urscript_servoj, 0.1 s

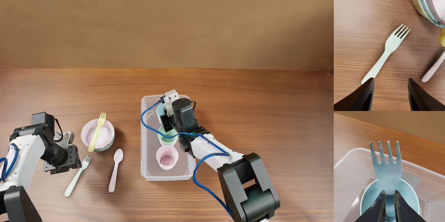R joints 24 114 67 13 -1 -3, 495 -32 101, 75 34 -56, 42 -91 0, 12. L joints 12 98 68 -62 9 4, 284 285 83, -2 -18 -98, 19 -97 18, 43. Camera 37 -8 933, 48 -2 -88, -1 -100 2
servoj([0.4177, 1.9828, 1.1770, 0.2197, -0.0115, -0.0499]) # right
rq_move(223) # right
servoj([0.2156, 1.7167, 1.1782, -1.0858, 0.1628, 0.0613]) # left
rq_move(140) # left

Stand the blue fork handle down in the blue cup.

servoj([0.4183, 1.9681, 1.1746, 0.2314, -0.0012, -0.0346]) # right
rq_move(255) # right
rq_move(138) # left
